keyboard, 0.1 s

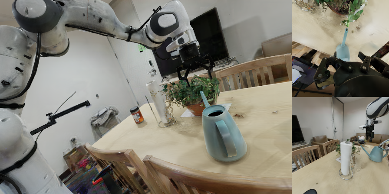R 176 181 623, -2 99 -14, 98 0 -18, 84. Camera 429, -10 22 97, 92 39 0

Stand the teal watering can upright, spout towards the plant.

esc
